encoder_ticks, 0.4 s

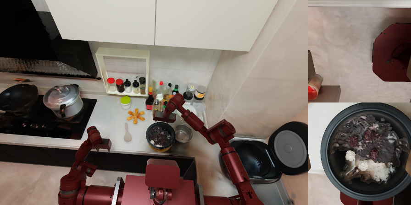R joints 3 103 29 -46 61 97 55, 513 -5 293, 29 12 -95, 0 -99 -12, 74. L joints 44 72 -63 -111 -53 137 -52, 339 405 116, 0 -3 -100, 2 -100 3, 74. Camera -95 33 1224, 64 2 -77, 7 -100 3
2082,3224,2383,1523,2745,3152,2673,74,2547,2866,1330,788,1449,3603,1451,74

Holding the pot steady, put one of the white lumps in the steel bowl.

2082,3224,2383,1523,2745,3152,2673,74,2595,2906,1331,806,1464,3433,1426,73
